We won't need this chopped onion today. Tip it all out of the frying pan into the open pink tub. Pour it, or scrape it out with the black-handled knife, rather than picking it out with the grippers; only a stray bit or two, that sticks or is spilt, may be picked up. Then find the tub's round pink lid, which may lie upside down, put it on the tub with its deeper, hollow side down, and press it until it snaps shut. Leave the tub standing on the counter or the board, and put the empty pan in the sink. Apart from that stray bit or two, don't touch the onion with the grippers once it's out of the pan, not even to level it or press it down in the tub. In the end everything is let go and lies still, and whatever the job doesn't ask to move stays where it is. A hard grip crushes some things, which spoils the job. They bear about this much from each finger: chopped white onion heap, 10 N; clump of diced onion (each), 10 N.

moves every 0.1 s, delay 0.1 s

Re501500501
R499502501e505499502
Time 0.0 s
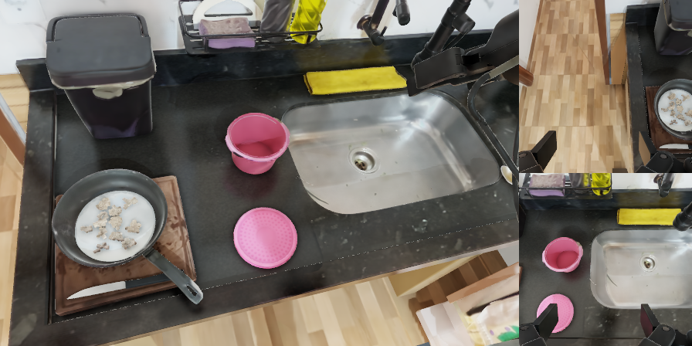C556 R569579344488587548597499526088e591534194 L393584295487589543597502525088e450534157

R497504502499500500500e512498505
R495507503e520496509
R493510505498500499500e526495514
R492512506e529494517
R490514508498501499500e532493522
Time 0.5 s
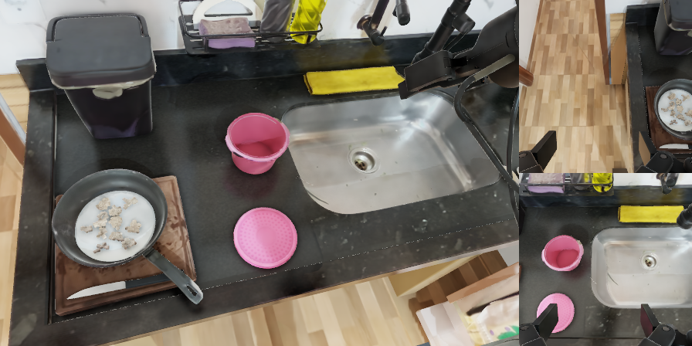C556 R567583345489588546597499526088e598533198 L393584295487589543597502525088e450534157

R488515509498501499500e535493526
R485517510498500498500e536493531
R481519511e536493536
R478522512500499498500e534493540
R474524511501499497500e532494545
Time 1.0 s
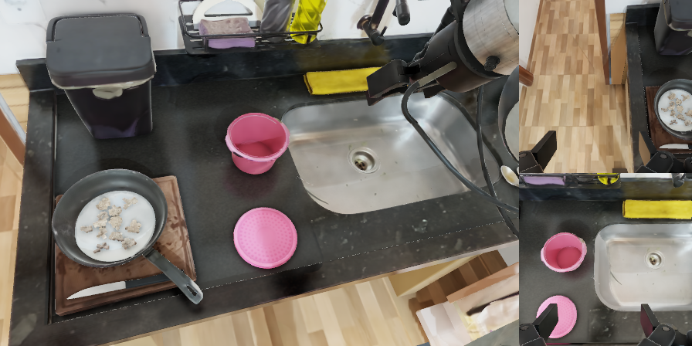C556 R560591349491590544597497526088e615530212 L393584295487589543597502525088e450534157

R469526510501499497500e528493550
R465527509502498498500e524494553
R462528508503497498500e519494555
R458529505504496499500e514495558
R454531501505496499500e507495559
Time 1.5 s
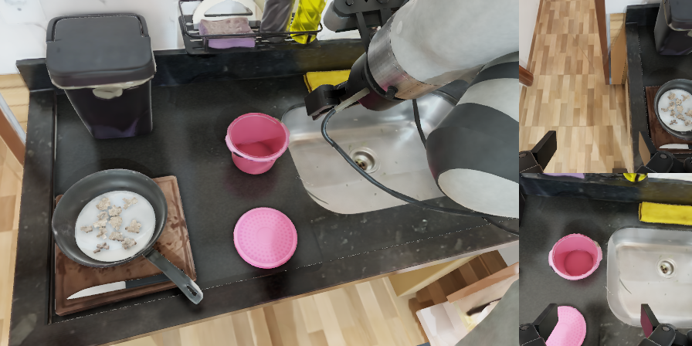C556 R542605353494588546595491530088e626527237 L393584295487589543597502525088e450534157

R453532498506495500500e501496558
R451532493506494501500e494496557
R450532488506493502500e489497555
R450531484506492503500e483497552
R451531479505491503500e478497549
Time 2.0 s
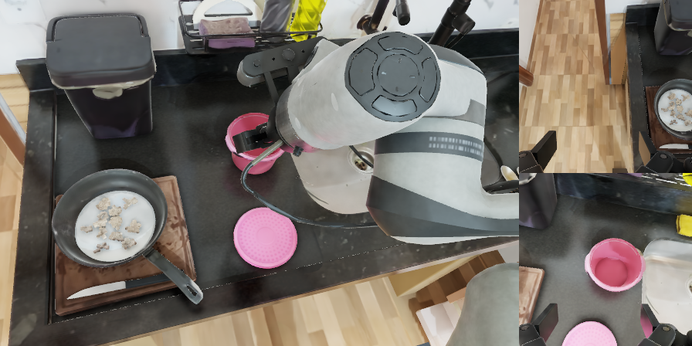C556 R517621348487583554591489540088e624524265 L393584295487589543597502525088e450534157

R454531476505490504500e474497544
R456529473504490505500e471497540
R459529469504490505500e469497535
R463527468503490505500e468498530
R467525467502490505500e468498525
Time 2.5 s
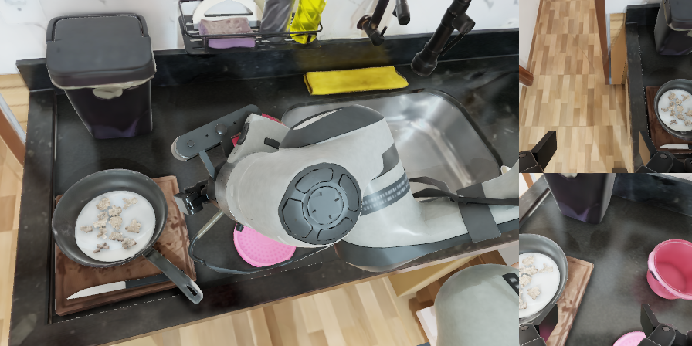C556 R494636333471578556583491555088e611523286 L393584295487589543597502525088e450534157

R472523467501489505500e469498520
R476520468501490505500e471498515
R480519470501491505500e472498512
R484517472500491504500e474498509
R488515475499492503500e477498507
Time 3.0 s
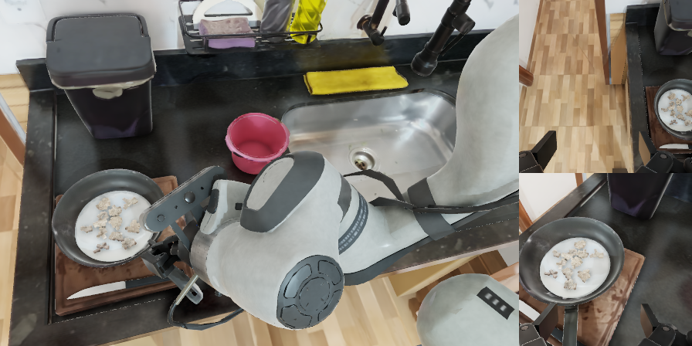C556 R480647316454573550572497570088e597522295 L393584295487589543597502525088e450534157

R491512480499494502500e481499505
R493509484500495502500e484499503
R495507489500496502500e488499502
R498505494e493499501
R499502498e497500501
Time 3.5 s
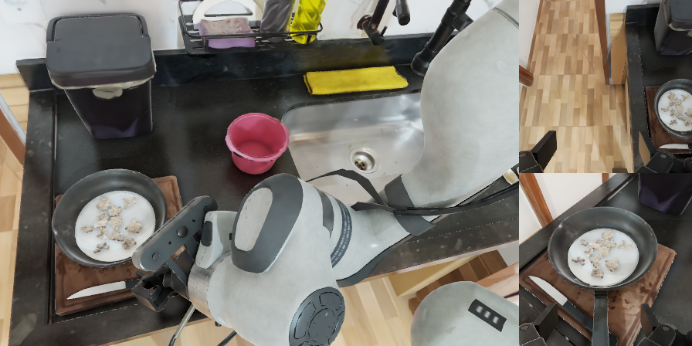C556 R477652307447572545565500576088e589521297 L393584295487589543597502525088e450534157

hold
hold
hold
hold
R501511501500500500460
R501521503500500500460
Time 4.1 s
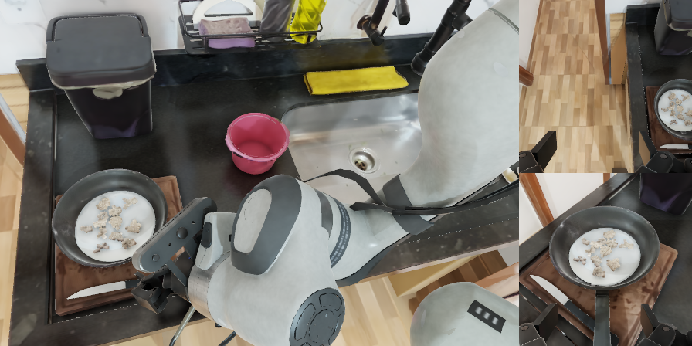C556 R477652307447572545564500576087e588522298 L393584295487589543597502525088e450534157

R498527504500499500460
R494526505500499500471
R495523505500500500475
R496521503500500501485
R498511500500500501460
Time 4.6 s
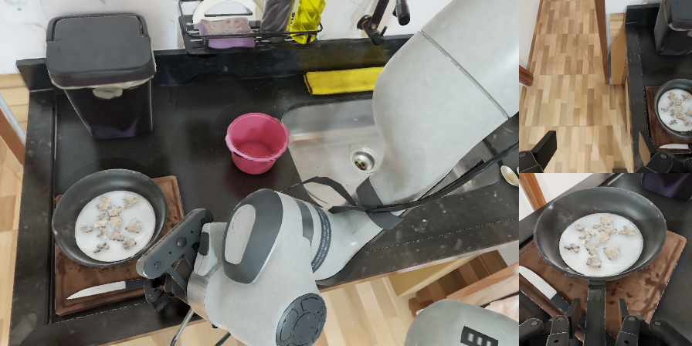C556 R476664309447572545564499577042e581528307 L393584295487589543597502525088e450534157

R499504500500500500460
R500499500500500500463
R500499500500500500473
R500499502500500500479
R500499501500500500479
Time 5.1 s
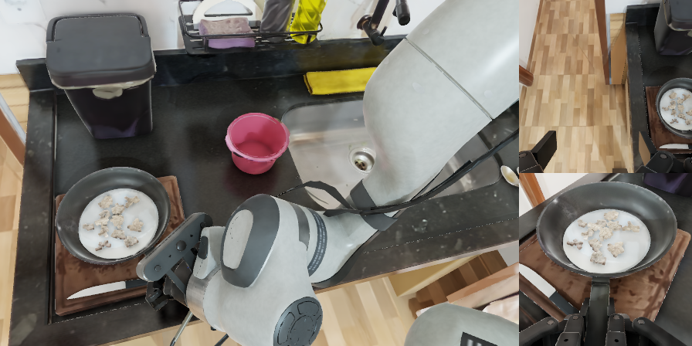C556 R475666308447572545564500577021e580530310 L393584295487589543597502525088e450534157

R500499501500499500479
R500500500
hold
hold
hold
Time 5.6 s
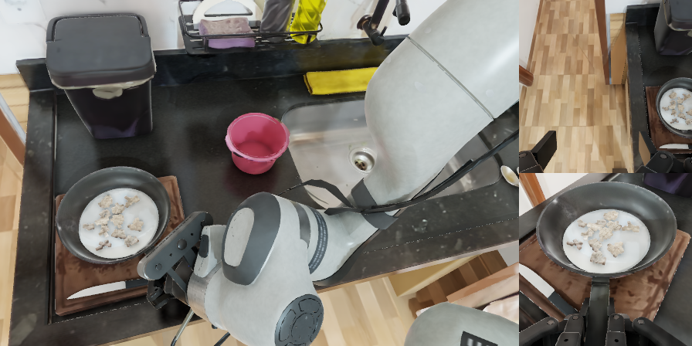C556 R475666309447572544564500577021e580530309 L393584295487589543597502525088e450534157

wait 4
R500484500
R500467500
R501456503500504500490
R502458503500507500490
R500464503499512500490
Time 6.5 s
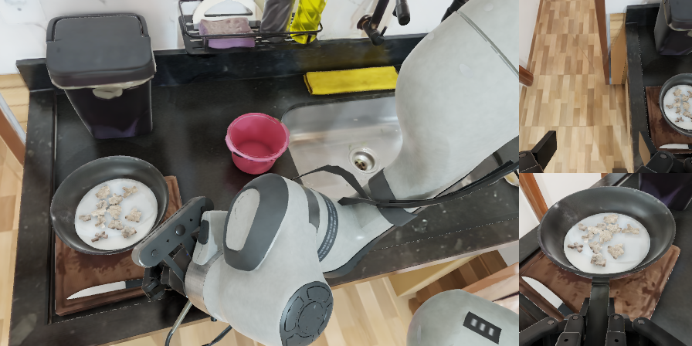C556 R475654309447572545566501575021e584522299 L393584295487589543597502525088e450534157

R501467505499515500490
R501472507499519500490
R499475506498522501490
R499480507497524501490
R498481507498524502490
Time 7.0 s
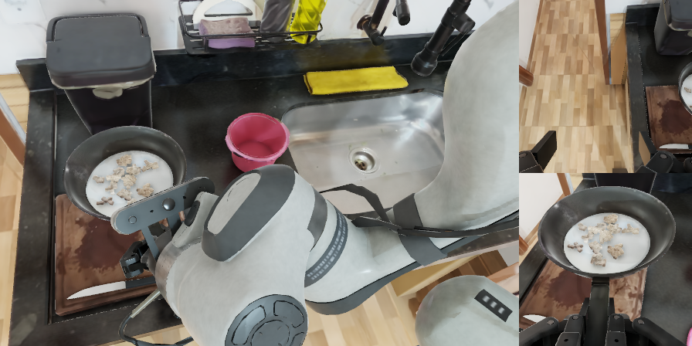C556 R475640312463574557587506549021e588516288 L393584295487589543597502525088e450534157

R498485507498524501490
R499487507498524501490
R498488507497525501490
R498488508497526501490e475491481
R498488508497525501490e474492480
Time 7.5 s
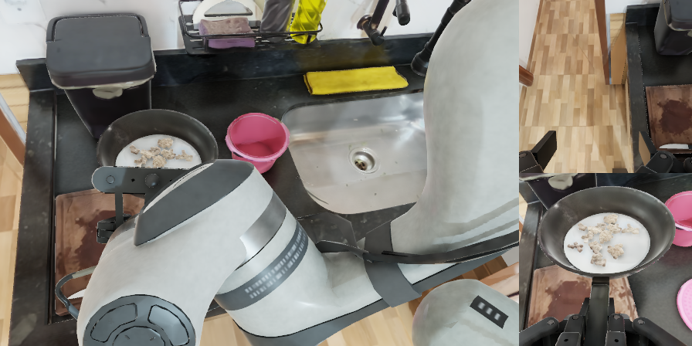C556 R475633316488577563599511506021e581514284 L393584295487589543597502525088e450534157

R497488509497524501490
R500486512495525502490
R501484516494526504490
R501479523491521507490
R504478528489516510490
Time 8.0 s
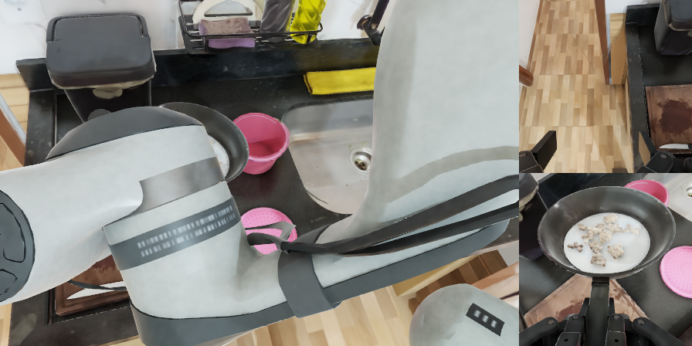C556 R474626322510582556590516460021e574512279 L393584295487589543597502525088e450534157

R508474538486513515490
R510472543485512517490
R510473539486510517490
R512476533488510517490
R512479526490509516490
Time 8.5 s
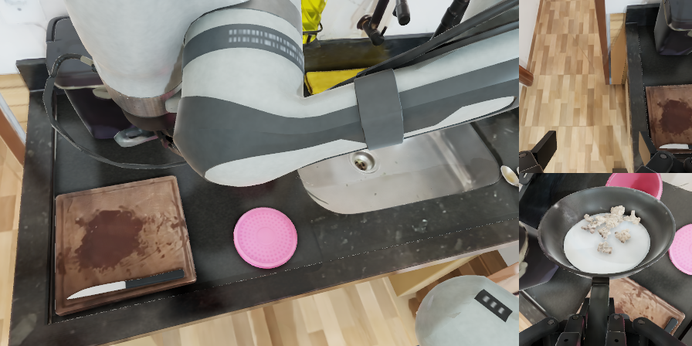C556 R478613341495595532571526435021e594520292 L393584295487589543597502525088e450534157

R513480525491508515490
R507489512495504508490
R501496502
R497501495
R498498499
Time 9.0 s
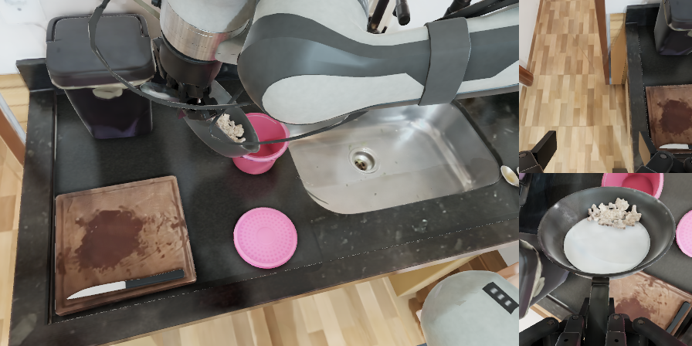C556 R481607349482595523560530426021e608527296 L393584295487589543597502525088e450534157

R501498502
hold
R499500498
hold
hold
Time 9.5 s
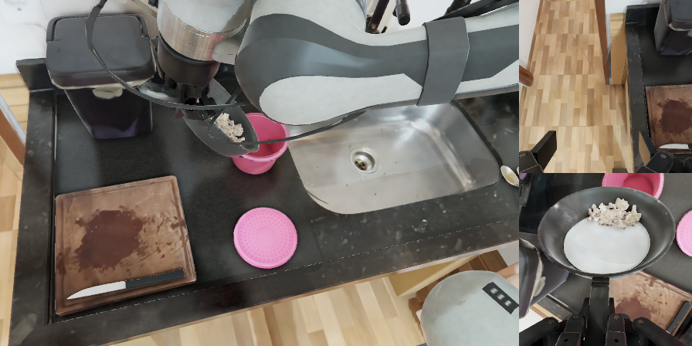C556 R481607349482595524560530426021e609527295 L393584295487589543597502525088e450534157

hold
R508497508497503507490
R516493516494507514490
R524493522492507518490
R524495519493507517490
R517494514495507515490
R517493512496507513490
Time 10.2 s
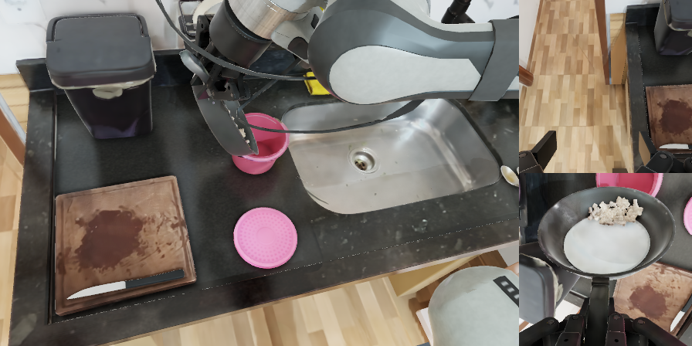C556 R490603358460590517542534416021e624538294 L393584295487589543597502525088e450534157

R518494512497506513490
R518493512497506513490
R516495508498505511490
R514497505498504509490
R511498502499503508490
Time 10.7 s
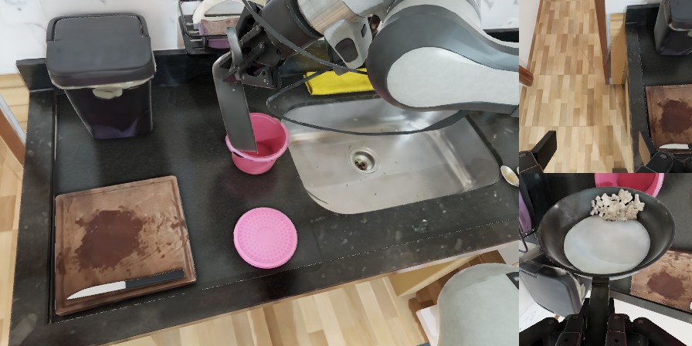C556 R499600364444581518524536410021e638548289 L393584295487589543597502525088e450534157

R511498503499503508490
R512498503499504508490
R512498503499504508490
R512498502499504508490
R511498502499503508490
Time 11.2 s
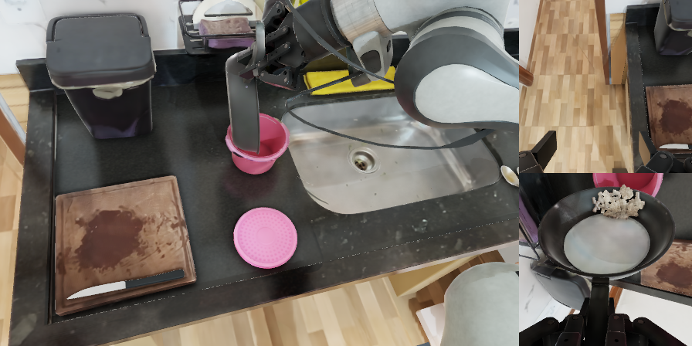C556 R506599366435573520512536408021e645556283 L393584295487589543597502525088e450534157

R511498503500503508490
R511498503500503508490
R513499501499504509490
R515499500499504510490
R518500500500505511490
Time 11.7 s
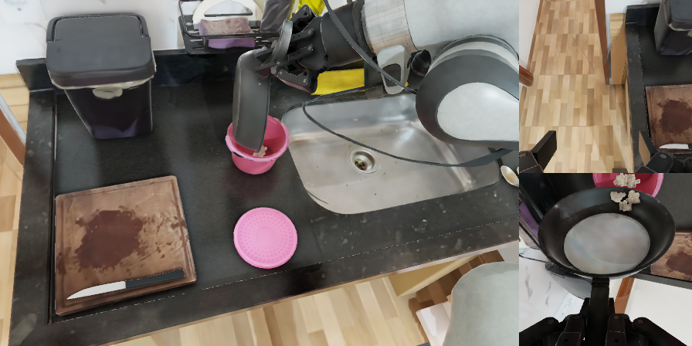C556 R513598368427564524500535406021e651564276 L393584295487589543597502525088e450534157

R519500499501505512490
R519501498501506512490
R519500498500505512490
R510500498500503507490
R501499498500500503490
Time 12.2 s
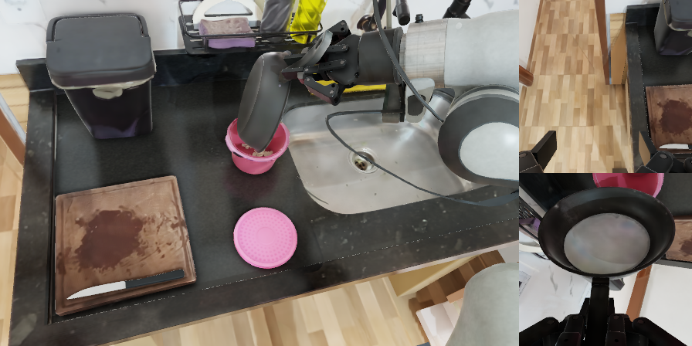C556 R524598369419549532484534407021e657576265 L393584295487589543597502525088e450534157

R494498498
R496498500
R499498500
R499499499
R499499498
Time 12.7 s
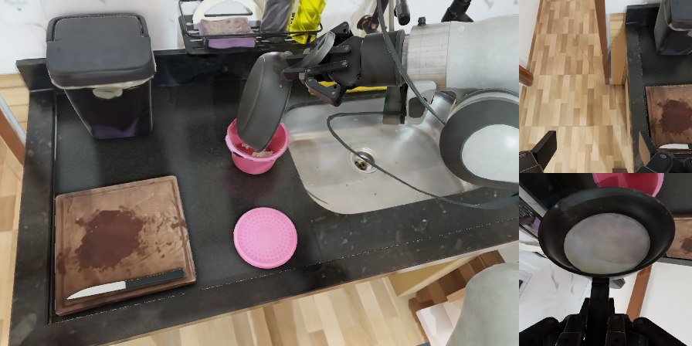C556 R523598368418548531484534407021e657578264 L393584295487589543597502525088e450534157

R499499499
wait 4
R508484502500500495490
R516468504500500489490
R540471508499499479490
R555487509498498474490
